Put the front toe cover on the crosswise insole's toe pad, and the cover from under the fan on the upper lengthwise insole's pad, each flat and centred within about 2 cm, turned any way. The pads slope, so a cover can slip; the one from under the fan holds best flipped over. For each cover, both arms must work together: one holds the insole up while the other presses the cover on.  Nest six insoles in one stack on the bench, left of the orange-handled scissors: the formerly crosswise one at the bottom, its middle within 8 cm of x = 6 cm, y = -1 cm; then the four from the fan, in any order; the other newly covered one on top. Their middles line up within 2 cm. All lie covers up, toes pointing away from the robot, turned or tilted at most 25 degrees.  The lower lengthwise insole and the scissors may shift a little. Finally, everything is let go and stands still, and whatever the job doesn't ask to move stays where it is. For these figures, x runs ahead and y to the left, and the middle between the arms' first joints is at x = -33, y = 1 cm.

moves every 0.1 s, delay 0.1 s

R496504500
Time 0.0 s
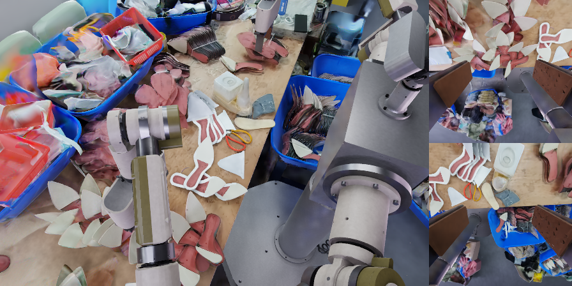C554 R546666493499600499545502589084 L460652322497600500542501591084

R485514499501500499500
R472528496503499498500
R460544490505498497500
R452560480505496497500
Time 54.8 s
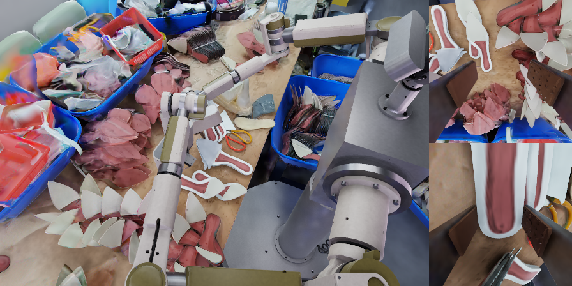C554 R496757453527596511593471522054 L471693373500600500454500411069

R502482500
R503467501
R505455501
R508453493499494502490
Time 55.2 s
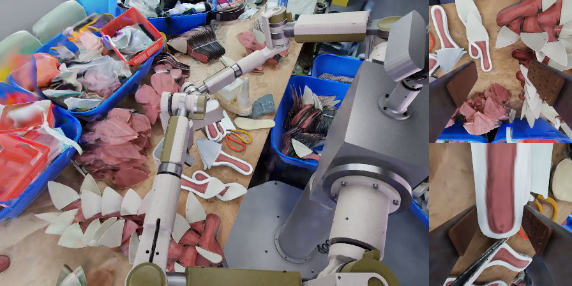C554 R498748453528596510593471522054 L471693373500600500454500411069

R512456484497490503490
R517459474496486504490
R519461469496483505490
R521463467496482506490
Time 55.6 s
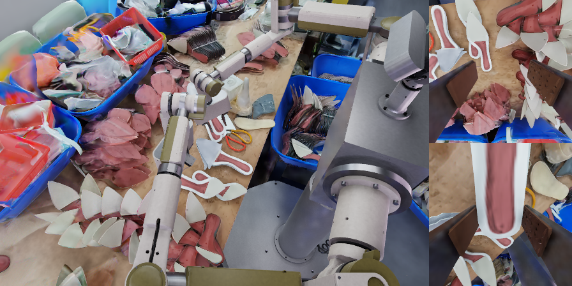C554 R504730444522597510589476539054 L471693373500600500454500411069

R521463467496481506490
R520463467495482505490
R520464467495482505490
R515473476497487504490
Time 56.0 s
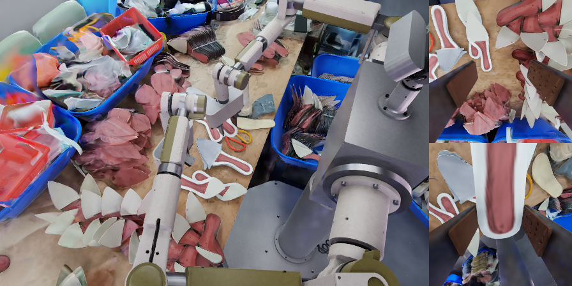C554 R513714429512599508577486562054 L471693373500600500454500411069

R510481484498491503490
R504490493499496501490
R501497499
hold
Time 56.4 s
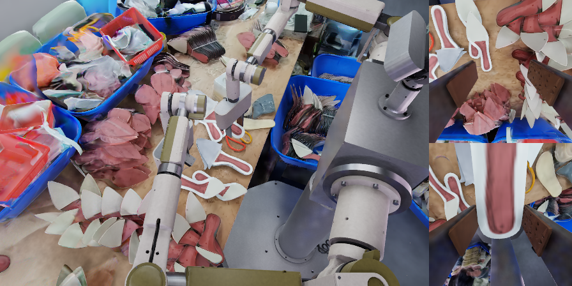C554 R517708423508600506570490571054 L471693373500600500454500411069

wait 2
R500506500500499500490
R501522499500497501490
R504541497499494501490
R509557493498492501490
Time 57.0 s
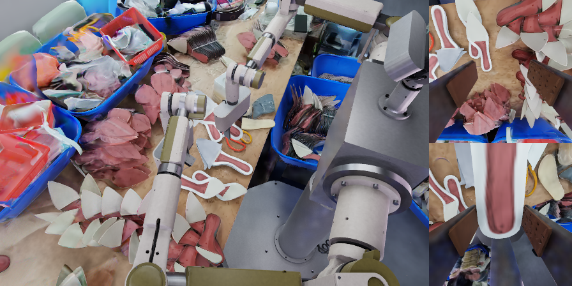C554 R516714424506600507568491573054 L471693373500600500454500411069

R515566490498491501490
R522567486498491501490
R526562482497491502490
R527553481496492502490
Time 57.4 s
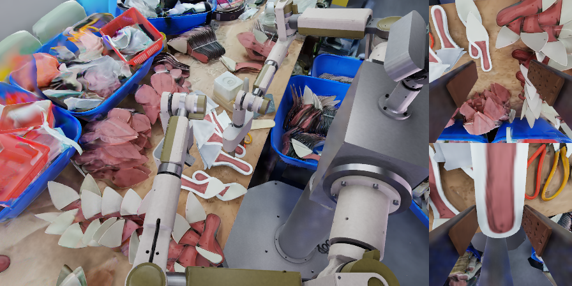C554 R522739419502600505558495582054 L471693373500600500454500411069

R523540484497494501490
R516524490498497500490
R507509496
R502502499
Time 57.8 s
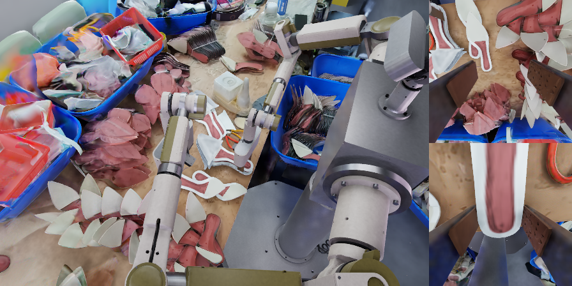C554 R530754414500600501552500586054 L471693373500600500454500411069

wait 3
R500501501
R499502501
R499502501
R499502500
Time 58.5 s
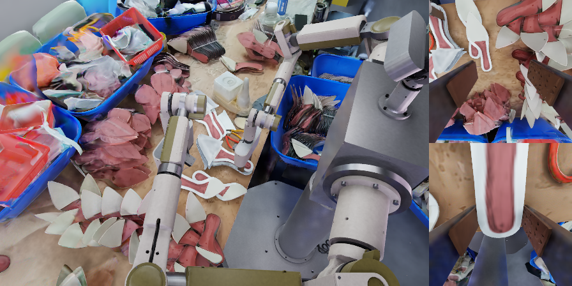C554 R530754414500600500551500586054 L471693373500600500454500411069

R499502500
R499502501
R499502501
R499502501
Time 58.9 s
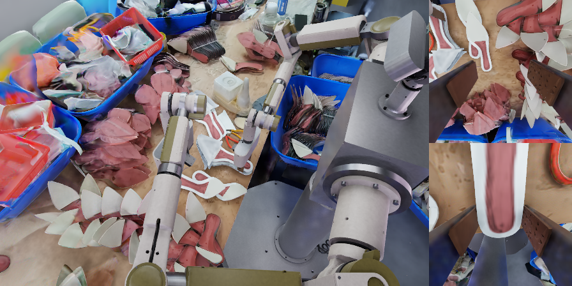C554 R529754414500600500551500586054 L471693373500600500454500411069

R499502500
R499502500
R500503501
R500503500
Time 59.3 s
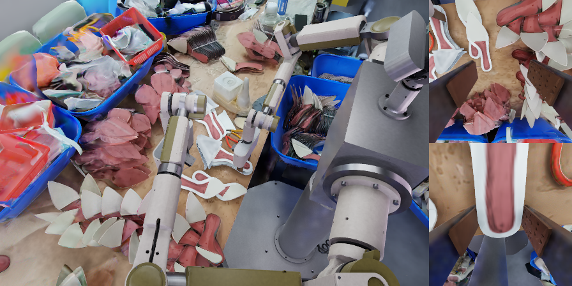C554 R529755414499600500551500586054 L471693373500600500454500411069

R500502500
R500500500
hold
hold
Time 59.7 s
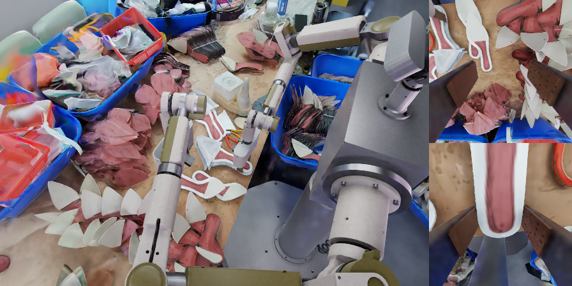C554 R529756414499600500551500586054 L471693373500600500454500411069

hold
R500500500500500500520
R500500500500500500520
R500500500500500500511
hold
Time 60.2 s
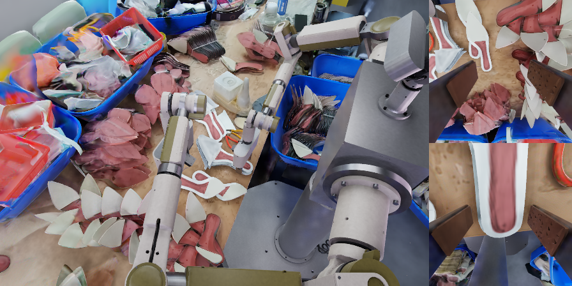C554 R529756414499600500551500586073 L471693373500600500454500411069

hold
hold
R499494501
R499489501
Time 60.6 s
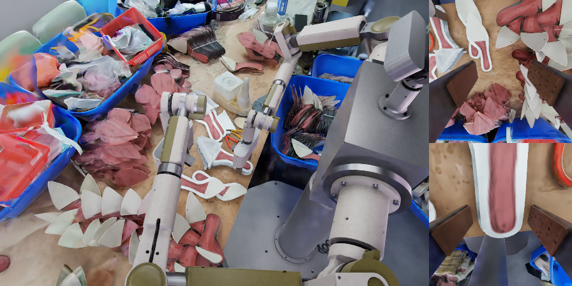C554 R529756414500600500551500586073 L471693373500600500454500411069

R495479506500502500500
R491471512500504500500
R483469522500508501500
R478470530500512501500
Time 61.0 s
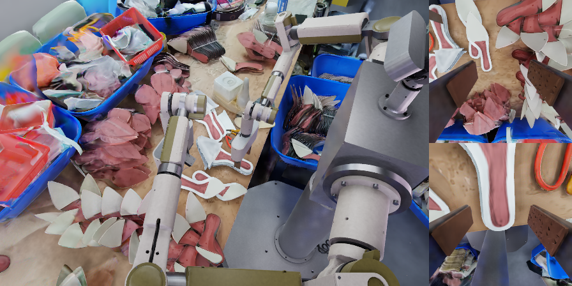C554 R526747417500600500555500583073 L471693373500600500454500411069

R475471535501515501500
R474471536501515500500
R474471536500515500500
R473470537500516501500
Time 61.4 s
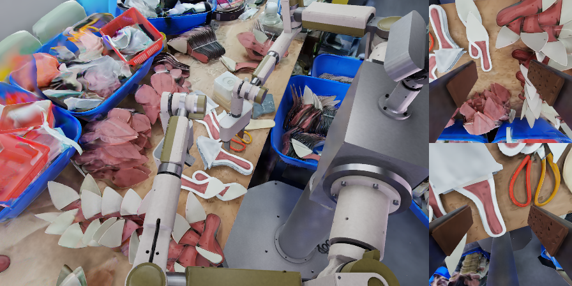C554 R517735431500600500571500570073 L471693373500600500454500411069

R473470537500516501500
R474471536500516500500
R475471536500516500500
R474471536501516501500
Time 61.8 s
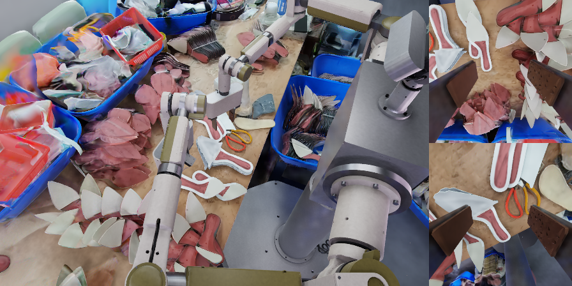C554 R507723446500600500586500551073 L471693373500600500454500411069

R475472535501515501500
R476473533500515500500
R482480524500511500500
R488486516500507501500
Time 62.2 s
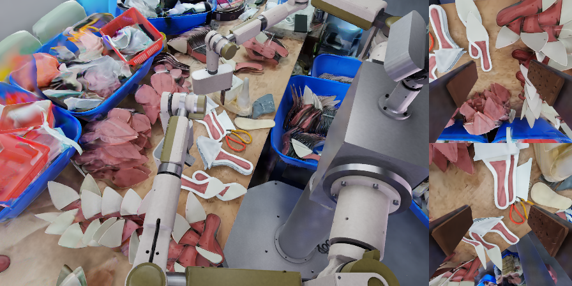C554 R497712461500600500595500531073 L471693373500600500454500411069

R495493507500503500500
R498498502
hold
hold
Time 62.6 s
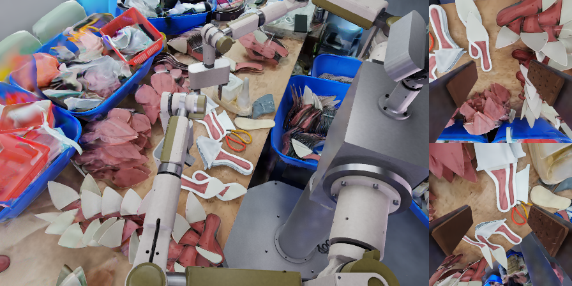C554 R495710463500600500596500527073 L471693373500600500454500411069

hold
R499510500500500499500
R497535498502499495500
R499565493505496489500
R507584486506494486500
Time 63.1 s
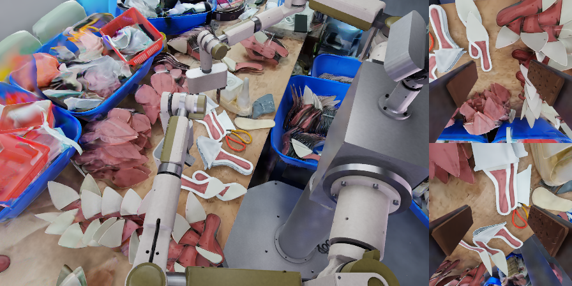C554 R493719464505600503596495528073 L471693373500600500454500411069

R516588480506494485500
R521575479505495486500
R518549482502497490500
R509520491500499496500
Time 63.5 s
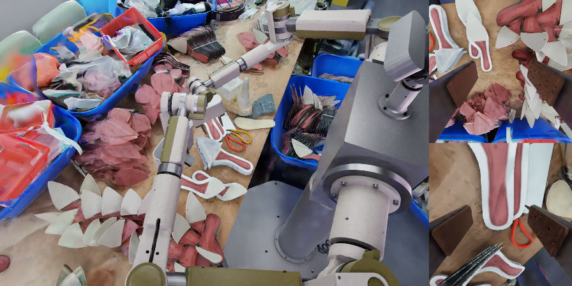C554 R499751457524596512590474534073 L471693373500600500454500411069

R502504498
hold
hold
hold
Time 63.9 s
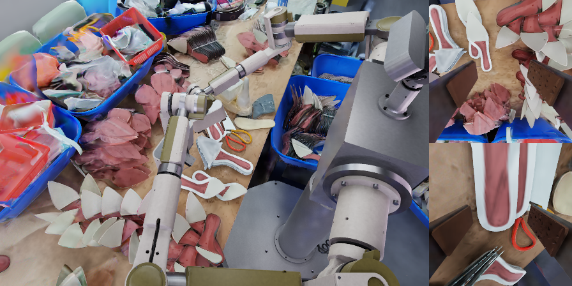C554 R501754456526596512589472535073 L471693373500600500454500411069

R500501500
R500502501
R499502501
R499502500
R499502500
R500502500499500501500
R500502501
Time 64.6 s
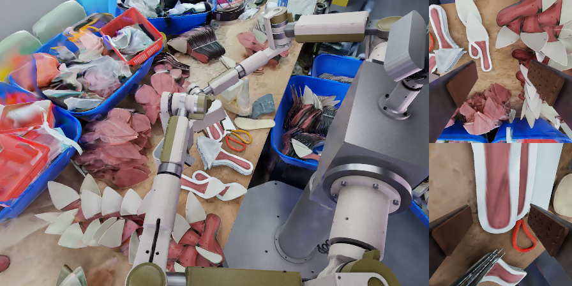C554 R500754456525596512590472534073 L471693373500600500454500411069

R500503502
R500503500
R500502500
R500502500
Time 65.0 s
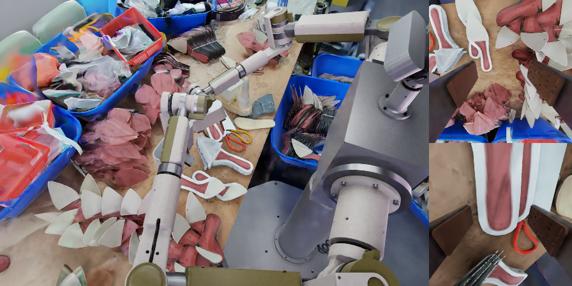C554 R500755457525596511590473535073 L471693373500600500454500411069

R501502500
R501503500
R501503501
hold
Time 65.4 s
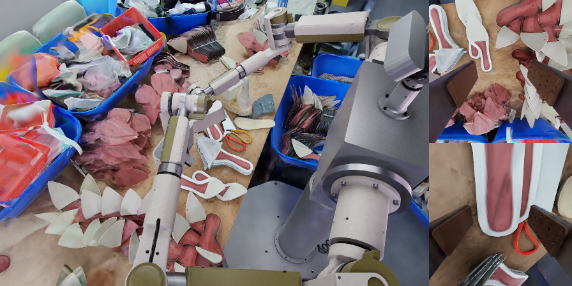C554 R500756457525596511590473535073 L471693373500600500454500411069

R500502500
R500502500
R501502500
R501503500
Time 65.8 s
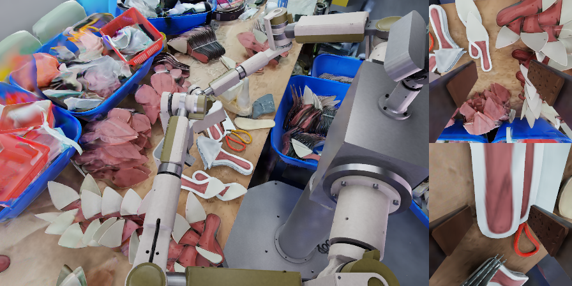C554 R500757457525596511590473535073 L471693373500600500454500411069

R500502500
hold
hold
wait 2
R500500500500499500460
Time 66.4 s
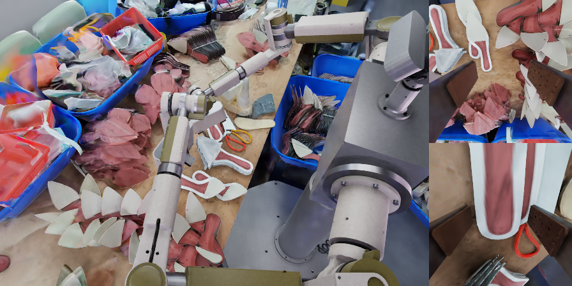C554 R501757457525596511590473535073 L471693373500600500454500411069

R500500500500499500460
R500500500500500500471
R500500500500500500471
R500500500500500500471
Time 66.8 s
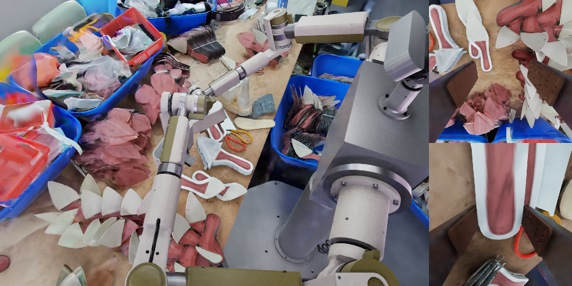C554 R500757457525596511590473535055 L471693373500600500454500411069

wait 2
R502493499
R503486499
R505473500
R506462500
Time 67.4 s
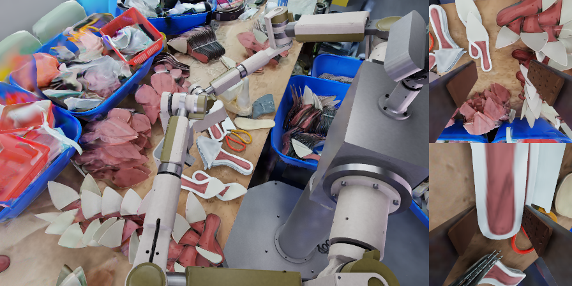C554 R502754456525596511589473535055 L471693373500600500454500411069

R507458495499498501490
R508459489499496502490
R509462479498493503490
R510465470497490504490
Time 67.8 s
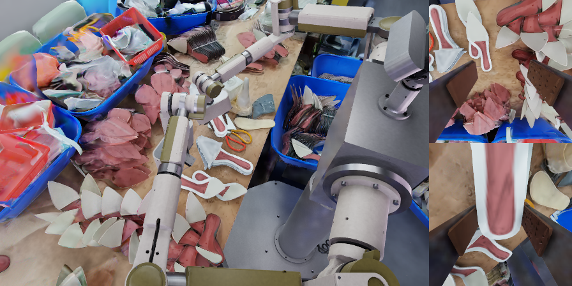C554 R505737452523597511588475540055 L471693373500600500454500411069

R511466466497488504490
R511467465497488504490
R510467465497488504490
R510466464497488504490
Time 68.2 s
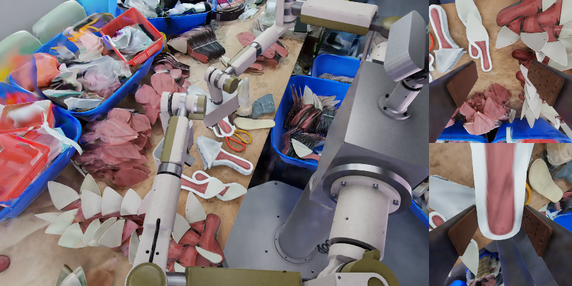C554 R510723438516598510581481555055 L471693373500600500454500411069

R510468465497489504490
R510469467497489504490
R508477476498492502490
R505484484499495502490
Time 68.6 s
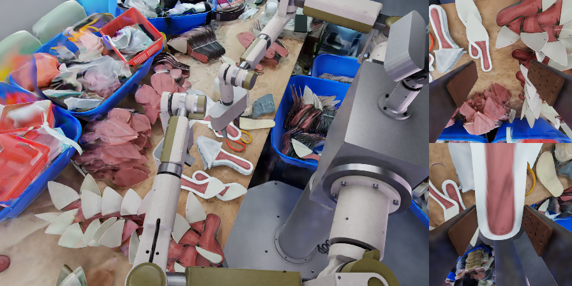C554 R515711424510599507572488568055 L471693373500600500454500411069

R502492492499497501490
R500497498
hold
hold
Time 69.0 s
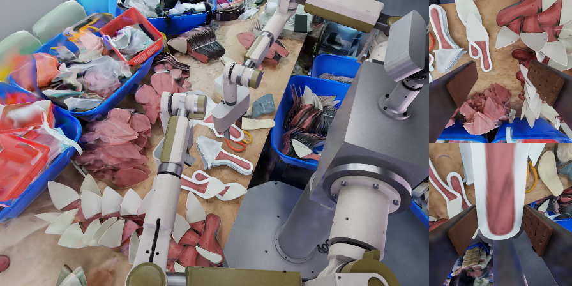C554 R516708421509599507570489571055 L471693373500600500454500411069

hold
R500506500
R501522500500497501490
R505541498500494501490
R510555494499492501490
R516563490498491502490
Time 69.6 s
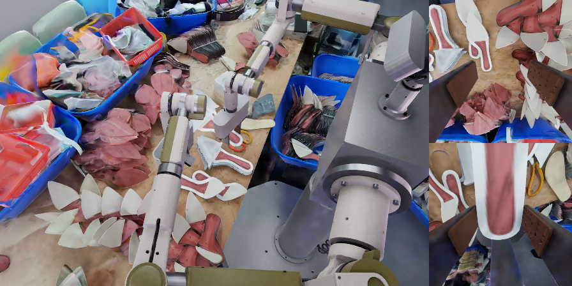C554 R516719420506600507566491575055 L471693373500600500454500411069

R521565486498491502490
R525561483498491502490
R526551482497492502490
R523538484497494501490
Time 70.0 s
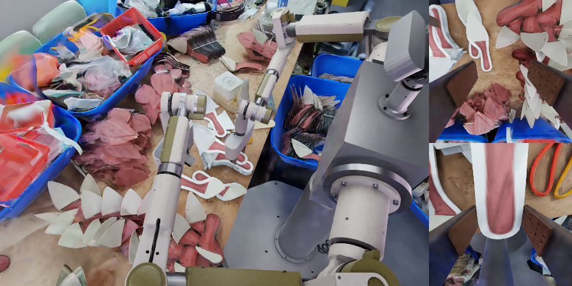C554 R523744414500600505555495583055 L471693373500600500454500411069

R515522490499496500490
R507508495
R502502498
hold
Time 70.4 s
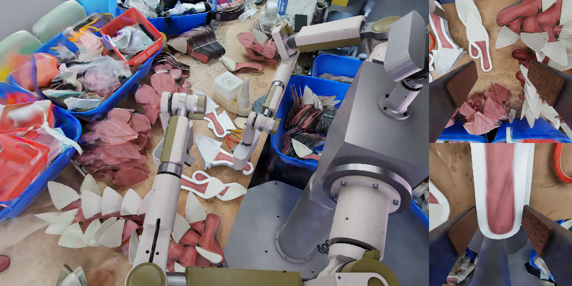C554 R528752411500600503551497586055 L471693373500600500454500411069

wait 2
R499501500
R499502501
R499502501
R499502501
R499502500
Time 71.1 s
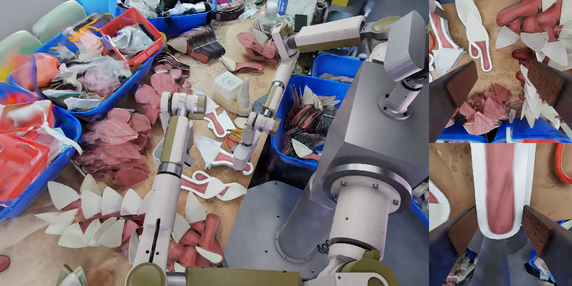C554 R528752411500600503551497586055 L471693373500600500454500411069

R499502500
R499502501
R499502501
R499502501
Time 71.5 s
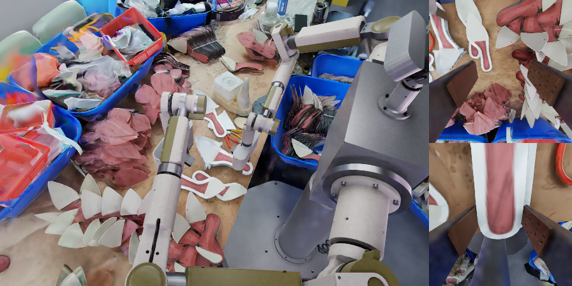C554 R528753411500600503551497586055 L471693373500600500454500411069

R499502501
R499503501
R500503500
R500503500
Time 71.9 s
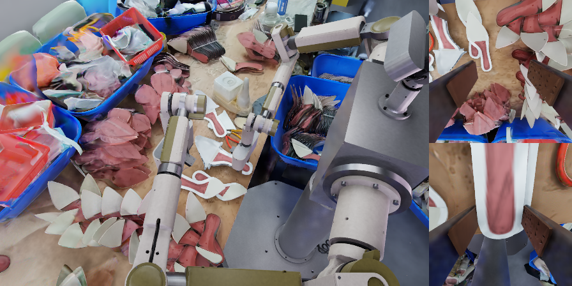C554 R527754411499600503551497586055 L471693373500600500454500411069

R500500500
R500500500
hold
hold
R500500500500500500519
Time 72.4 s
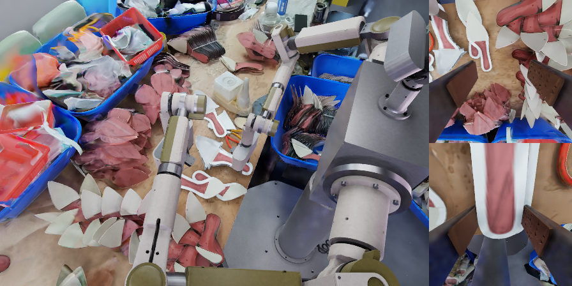C554 R527754411499600503551497586055 L471693373500600500454500411068

R500500500500500500519
R500500500500500500510
hold
hold
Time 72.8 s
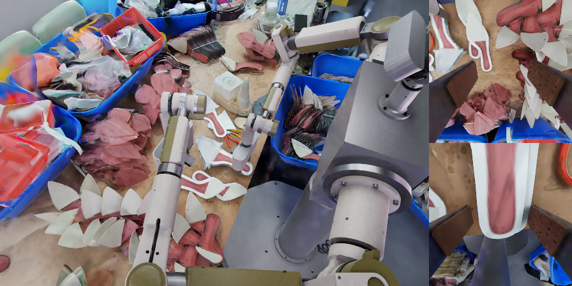C554 R527754411499600503551497586073 L471693373500600500454500411068

hold
R499494501
R498489502
R494479507500502500500
R491471512500504500500
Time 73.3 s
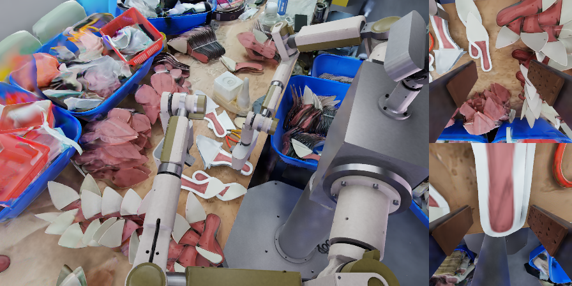C554 R527751412500600503551497586073 L471693373500600500454500411068

R484469524500508501500
R479470532500512501500
R476470537500515501500
R475471538500516501500
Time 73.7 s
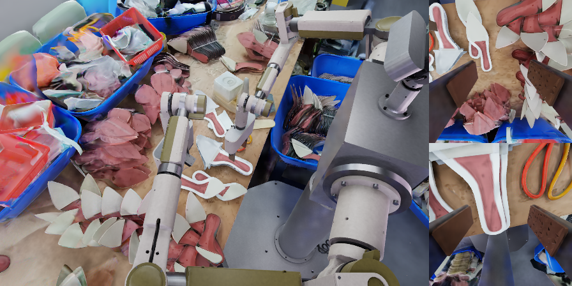C554 R521739422500600503562498578073 L471693373500600500454500411068

R474471539500516501500
R475471538499516501500
R475471538499516501500
R475471539500516501500
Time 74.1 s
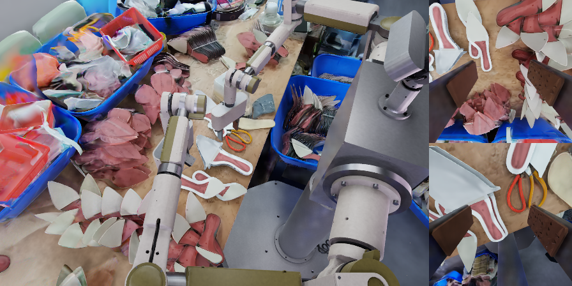C554 R511727437500600501579499561073 L471693373500600500454500411068

R475471538500516501500
R475471538500516501500
R476472536500515500500
R477473535499515500500
